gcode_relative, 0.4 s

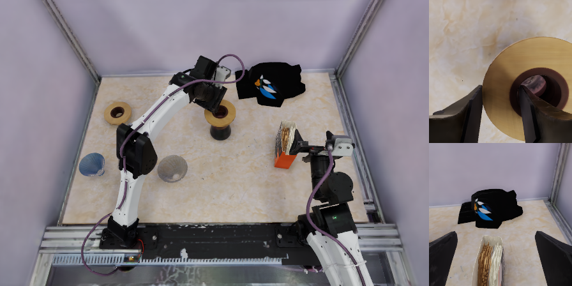R 243 -298 284, 98 -5 19, -4 -100 -7, 91. L 458 7 147, 45 -35 -82, -61 -79 0, 40. Camera -157 -31 955, 49 3 -87, 0 -100 -4

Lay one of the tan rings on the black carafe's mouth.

T2 G91 G1 X0.1 Y0.2 Z0.7 A-0.2 B-0.2 C0.0 S54.6
